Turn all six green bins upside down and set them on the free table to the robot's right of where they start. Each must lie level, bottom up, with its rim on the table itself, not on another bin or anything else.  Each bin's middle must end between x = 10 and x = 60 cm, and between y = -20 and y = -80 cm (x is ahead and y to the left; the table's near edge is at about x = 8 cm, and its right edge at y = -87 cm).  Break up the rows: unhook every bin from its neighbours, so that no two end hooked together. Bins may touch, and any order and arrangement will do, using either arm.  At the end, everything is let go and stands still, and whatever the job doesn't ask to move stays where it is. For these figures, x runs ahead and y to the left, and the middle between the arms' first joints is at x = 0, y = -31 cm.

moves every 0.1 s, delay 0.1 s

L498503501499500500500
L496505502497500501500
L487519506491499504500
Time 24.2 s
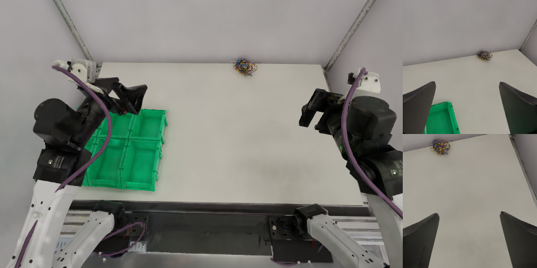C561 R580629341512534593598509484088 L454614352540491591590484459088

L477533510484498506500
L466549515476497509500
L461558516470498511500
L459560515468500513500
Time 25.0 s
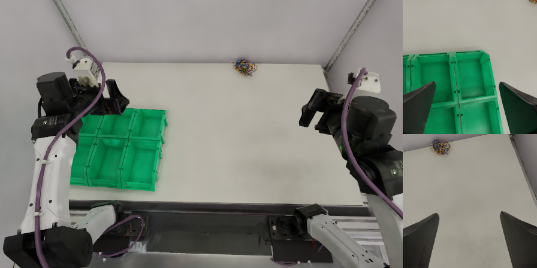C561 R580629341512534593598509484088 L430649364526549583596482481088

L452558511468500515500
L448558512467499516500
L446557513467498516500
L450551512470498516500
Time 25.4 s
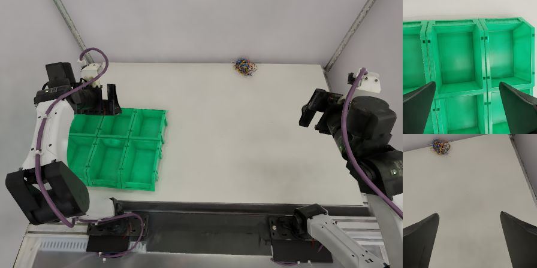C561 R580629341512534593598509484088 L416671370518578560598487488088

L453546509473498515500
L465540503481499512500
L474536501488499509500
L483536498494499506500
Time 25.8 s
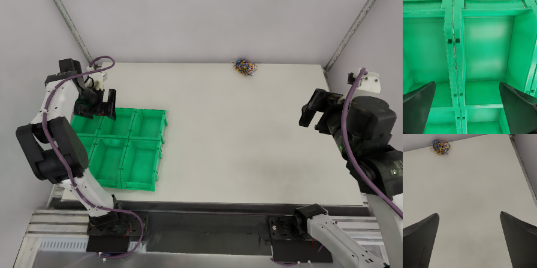C561 R580629341512534593598509484088 L405689373506593536600496492088

L489540499498500503500
L492544499
L493542501
L497526505502500502460
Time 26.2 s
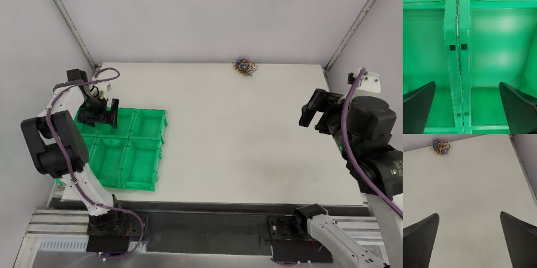C561 R580629341512534593598509484088 L403701371504595530600498492088

L501513506504500502460
L510503505504500502469
L518500503
L526497502
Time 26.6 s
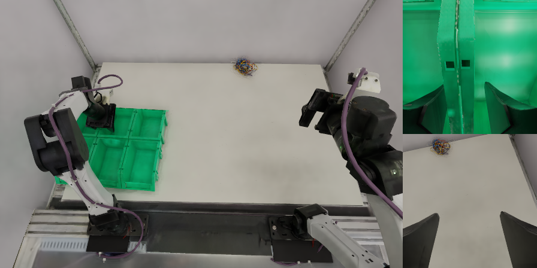C561 R580629341512534593598509484088 L403707371502595531600500492047

L529493502
L523490501
L517490500502499498500
L510482501502498498500
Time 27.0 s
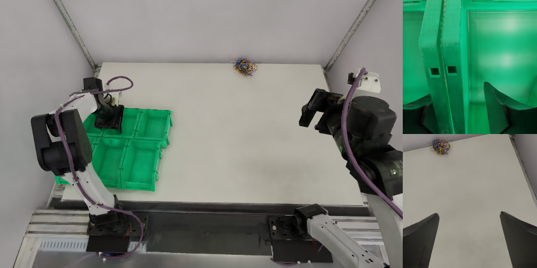C561 R580629341512534593598509484088 L410709371502595531600501491046

L506474501502498498500
L506455501502499497500
L506436502502499495500
L500425505503500495500
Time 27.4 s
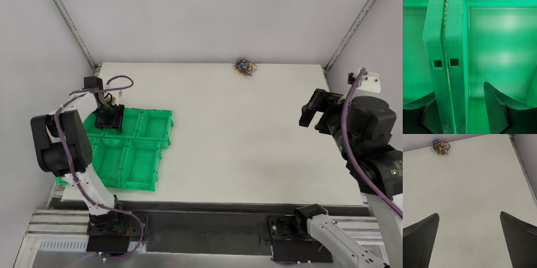C561 R580629341512534593598509484088 L411705371502596529600500492046

L495425502503500494500
L478447496501500494500
L460467491498500495500
L444483491497501496500
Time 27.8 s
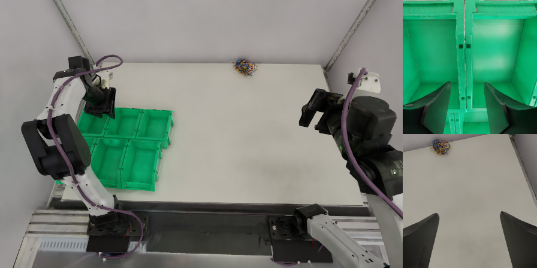C561 R580629341512534593598509484088 L409688375504594534600498493046

L439492495497503497500
L446498498497505497500
L454498499499506497500
L473494500500506497500
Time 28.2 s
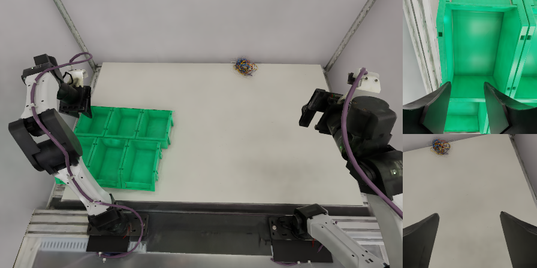C561 R580629341512534593598509484088 L386685374504595532600497497046

L487492500501506497500
L499492500501505497500
L503493500501504497500
L502493501501503497500
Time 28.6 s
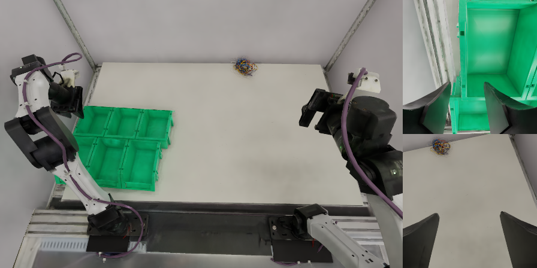C561 R580629341512534593598509484088 L381685374505595531600497494046

L502493501501502498500
L502493501501502498500
L501494501501502498500
L501494502
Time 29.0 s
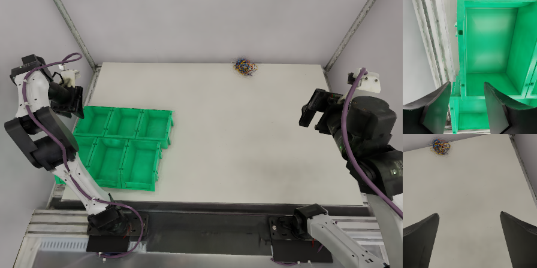C561 R580629341512534593598509484088 L381685374506595531600496493046

L501496501
hold
L500501498
hold
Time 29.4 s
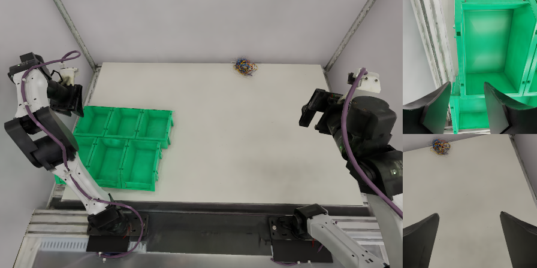C561 R580629341512534593598509484088 L381683374508594532599495491046

hold
hold
hold
hold
R500500500500500500468 L497504500
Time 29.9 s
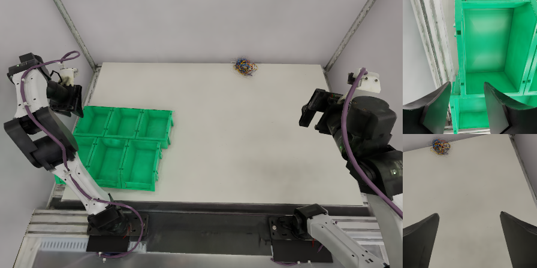C561 R580629341512534593598509484088 L381683374508594532599494492046

R500500500500500500468 L494508500
R500500500500500500477 L494521500
L495533500
L499545500500499500500
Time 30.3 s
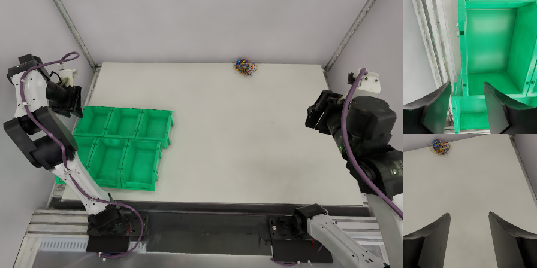C561 R580629341512534593598509484057 L380686374508594532600494492046

L500551501
L498549504
L497547506503499501500
L497535506503499502500
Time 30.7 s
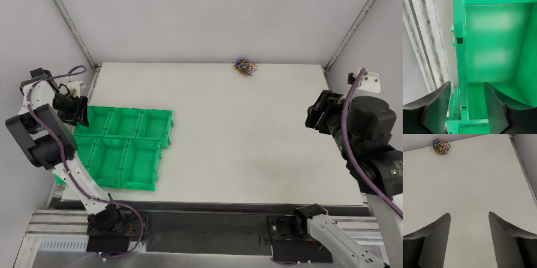C561 R580629341512534593598509484056 L380700372509595529599493492046

L498524506503499502500
L498512505503499501500
L499507503503499501500
L501507500
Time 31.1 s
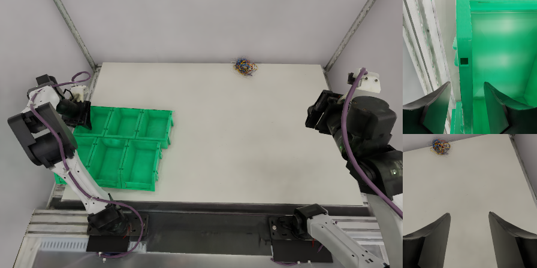C561 R580629341512534593598509484056 L379706374508595532600494492046

L502507498
L502505497500499499460
L502505497500499499460
L502504497499499499467
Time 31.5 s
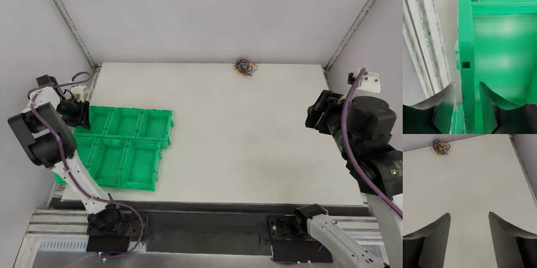C561 R580629341512534593598509484056 L379707374508594533600495492020

L501503498499499500494
L501503498499499500494
L501503498499499500494
L501499498
R499500500 L501494498
R492501501498497504500 L501478498
R485501501496494508500 L501462498
R471502502492489516500 L500445498
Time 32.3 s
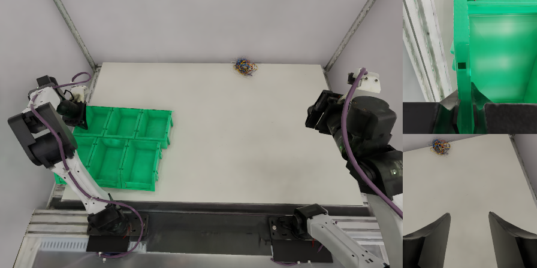C561 R579630341511535593598509485056 L380707374508594532599494492007

R459502504489484523500 L499430500
R449503504486481529500 L500427499
R444505502484479532500 L501428497
R439505500483477535500 L508430495503500500494
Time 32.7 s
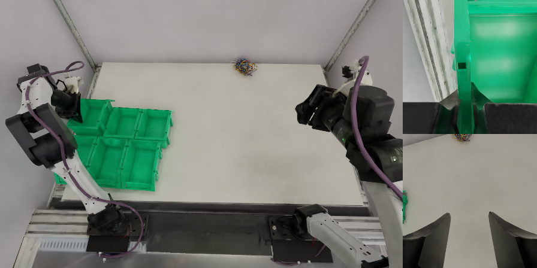C561 R570631343492544589596526495056 L379693375509595531599493492007

R437502498483476536500 L513431494505501499494
R437499497484476536500 L532430492512505495494
R436495497484476537500 L550423492520509491494
R437491498486476537500 L570415493530513488494
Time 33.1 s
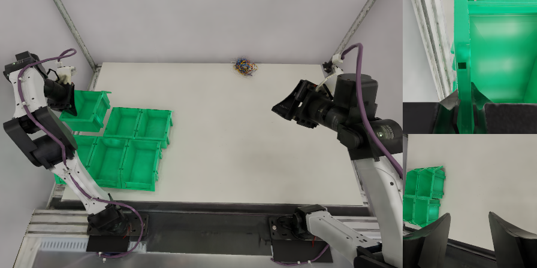C561 R553635345460553575584554506056 L381680374511593534599492491007

R437489500487477538500 L583414493535515484494
R437489499487476538500 L592422498538518482494
R437489499487476538500 L593428505540519481494
R437488499487475538500 L591444507541519480494
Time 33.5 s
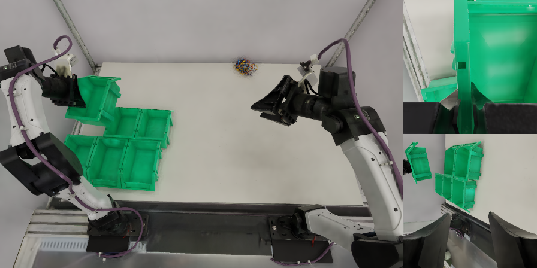C561 R537637346432546557560580507056 L402659369527578557596484477007

R438486499488475538500 L589454507542519480494
R440484499488475538500 L588461507543519480494
R442481498489475538500 L586461509545519481494
R448480497491477536500 L584458511547518481494
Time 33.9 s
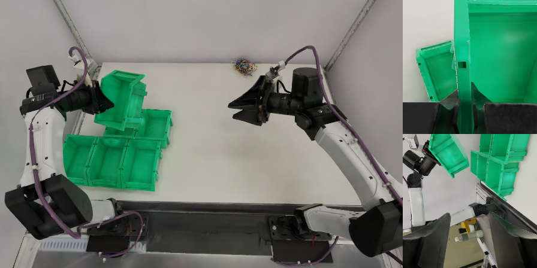C561 R519639348410528535529596500056 L429656367549550571587477457007

R454477496492478534500 L583454510549518481494
R468475494497483527500 L581451508550517481494
R479474493500486521500 L584449504552517481494
R491476490503491514500 L577449500549515482494
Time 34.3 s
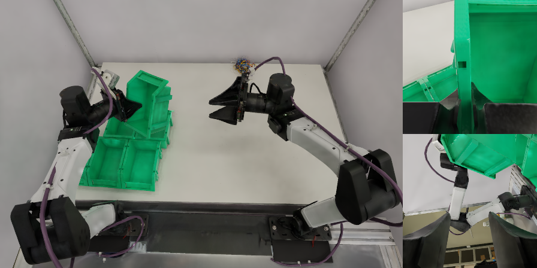C561 R505640350402504517502599489056 L451657368565520573576479438007

R497481490504494509500 L569449499546512482494
R499489491503496505500 L549452499538507485494
R499496493501496503500 L530453500530503488494
R499500494501497501500 L511452501524499491494
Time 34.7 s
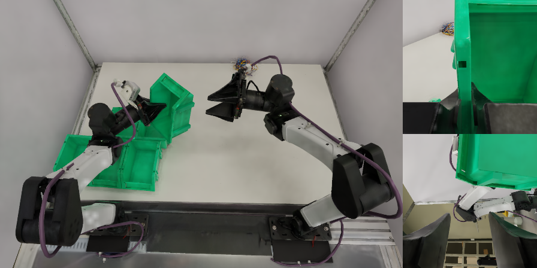C561 R503634349401495514493599492056 L470656367577494564563489423007

R499501494500497501500 L501455503518497493494
R499503496 L500467503512497494494
R499503498 L500475503508497496494
L501479503507498496494
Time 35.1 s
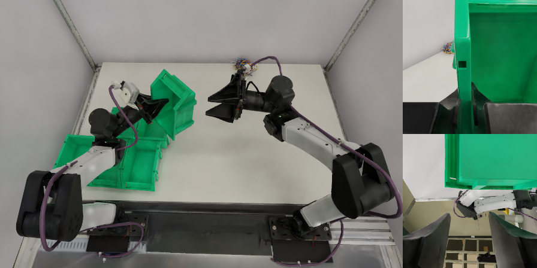C561 R503634347401493511492599492056 L471649367576482562563496422007

L501483503505498497494
L501486502504499498494
L501490502
L500492502
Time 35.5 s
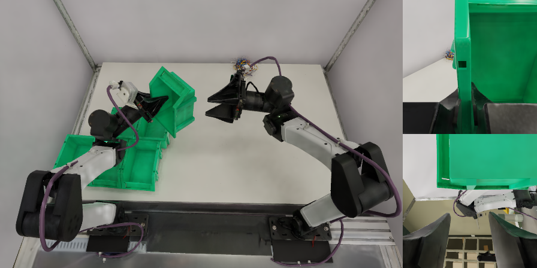C561 R503634347401493511492599492056 L471646367575478563564498423007

L500493502
L500494501
L500497500
hold
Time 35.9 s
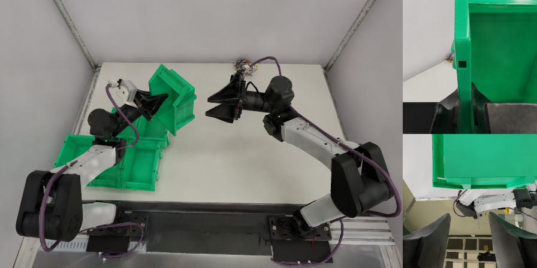C561 R503634347401493511492599492056 L471644368574477563564499423007

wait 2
R493499502
R486498504
R474496506
R466491510
R470487512502502501500
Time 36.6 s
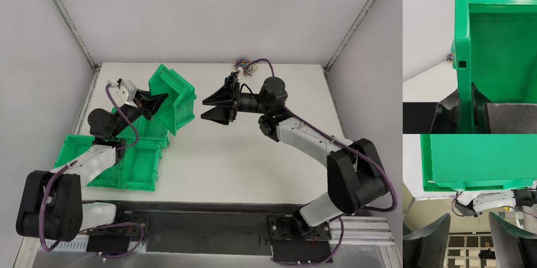C561 R498636346400494508493599489056 L471644368574477563564499423007

R478488511502503501500
R487491511502504501500
R490492510502505500500
R489491509502504500500
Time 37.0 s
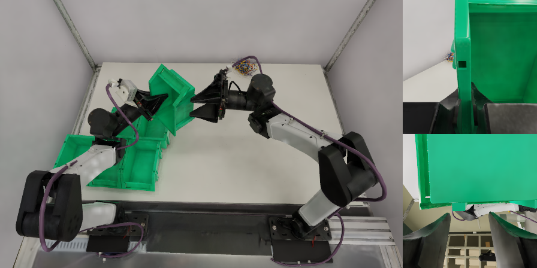C561 R491635347400494507493599489056 L471644368574477563564498423007

R488490508502503500500
R490491508502503501500
R492492508502503500500
R496493507502503500500
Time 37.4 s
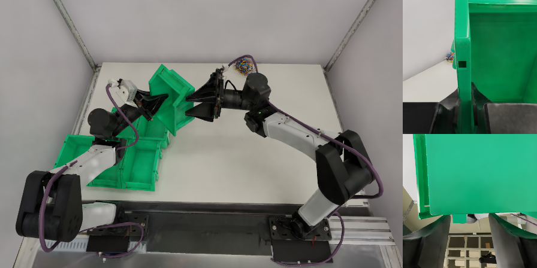C561 R488635348400494507493599489056 L471644367575477562564498423007

R497491507503503501500
R498491506503503501500
R498491506502503501500
R498491506502503501460
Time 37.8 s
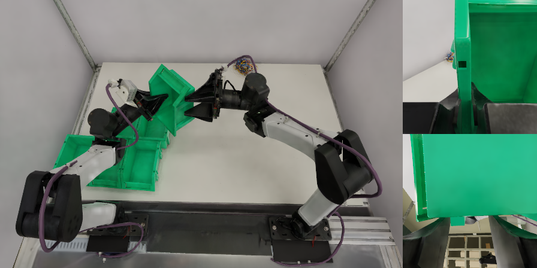C561 R488635348400494507493599489056 L471644367575477562564498423007

R498491506502503501460
R499492506502503501460
R499497505501503500481
R500499504500502499488
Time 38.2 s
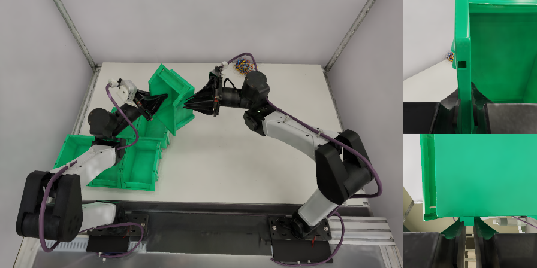C561 R487632349401493508492599491010 L471645368574477563565498424007

R500501504500502499492 L501499499
R500501504500502499492
R500501504500502500492 L501499499
R500501503 L501499499
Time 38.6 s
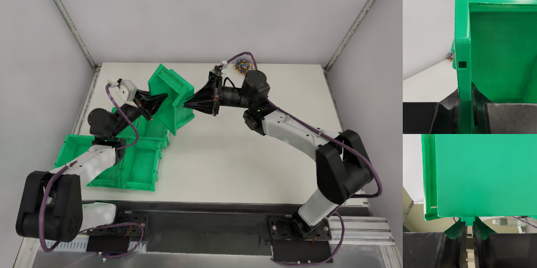C561 R487632349401493508492599491009 L471645368574477564565498424007

R500501503 L501499499
R500501503 L501499499
R500501503
R500501503 L501499499
R500501503 L501499499
R500501503
R500501502 L501499499
R500501502
R500501502
R500501502
R500501502
R500501502
R500502502
R500502501
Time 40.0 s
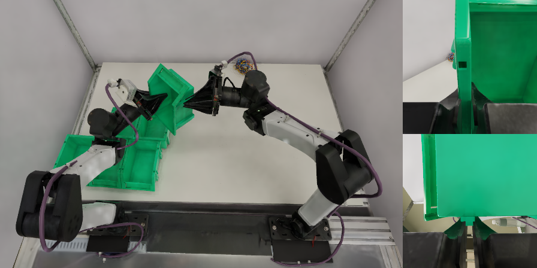C561 R487632349401493508492599492009 L471644368574477564565498424007

hold
R500502501 L501500499500501500540
R500502501 L501501498500501500540
R503502503 L496503495500500500533
R507500496500495500492 L489509496496498500500
R515500503501494500492 L474514485496497500500
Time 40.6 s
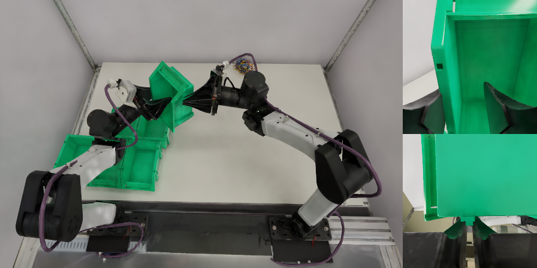C561 R486633351401493514492599491009 L472643367575475561563501422046

R522501510501494500492 L462519472496498500500
R529503513502495497492 L456523469495497501500
R531501510503495496492 L461524471493499501500
R540502501508494489492 L469528486485497503500
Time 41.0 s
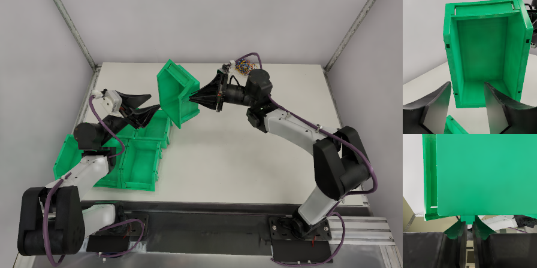C561 R492637359402497520494599489009 L462643359575474561564504423046

R547504496511493483492 L470534499477493505500
R562507496514494475492 L465542510466487508500
R571504495517494472492 L457549519458482512500
R575506493517494469492 L448556525451478515500
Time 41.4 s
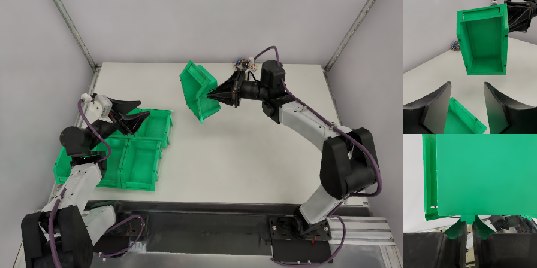C561 R507646369407517531516598492009 L455645356574484565566502425046

R574513491515493469492 L441568526444475518500
R572520492512495468492 L433576524438472521500
R571522495511496469492 L426581521434469524500
R570522500511498469492 L421586516430467527500
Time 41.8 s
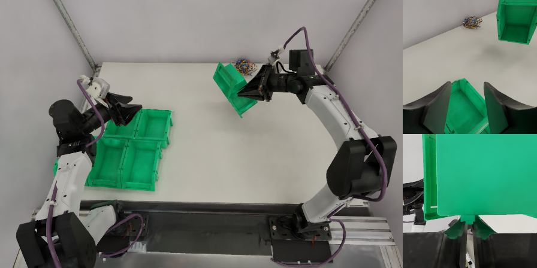C561 R533654375422546542552586502009 L446649364567507574575492434046

R569523506512499470492 L418589509427467529500
R568521511513500471492 L417589501426468531500
R567517516514500471492 L418588492426470531500
R566514522516501471492 L425581482430473529500
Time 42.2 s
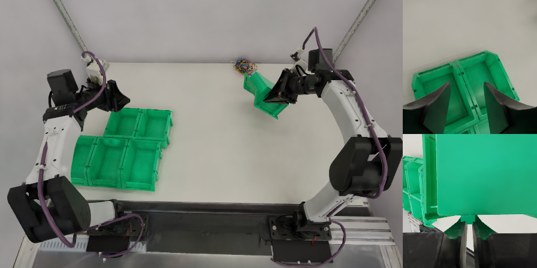C561 R558666378448569550580560502009 L430660377543549576590482460046

R566514526517502471492 L436571472437477526500
R566515529518503471492 L455553460451484520500
R567517533519503471492 L470534460464490515500
R561515535519502474492 L482520463475495510500
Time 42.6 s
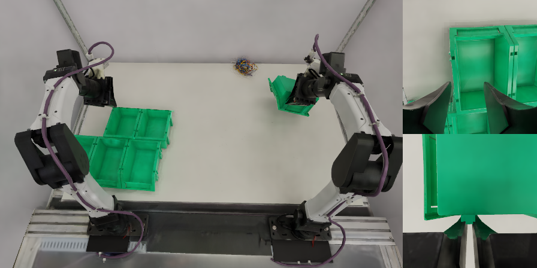C561 R582676383479578559596527499009 L413677380515586549599489489046

R554511538520501476492 L488513468481497506500
R535514534518499484492 L492510472485498504500
R519517530517497491492 L494510475487499503500
R505522526515495498492 L495510477487500503500
